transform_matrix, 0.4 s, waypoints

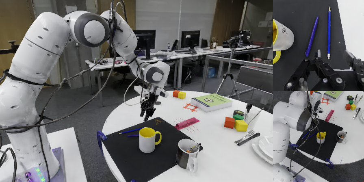R 544 102 79, -38 3 -93, 11 99 -2, 56. Camera 144 -610 577, 41 83 -37, 89 -45 -1
matrix: -0.919 0.112 -0.379 0.544 0.111 0.994 0.025 0.102 0.379 -0.018 -0.925 0.079; gripper: 0.056

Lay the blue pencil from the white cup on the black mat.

matrix: -0.913 0.122 -0.390 0.548 0.113 0.993 0.046 0.103 0.393 -0.002 -0.920 0.120; gripper: 0.086
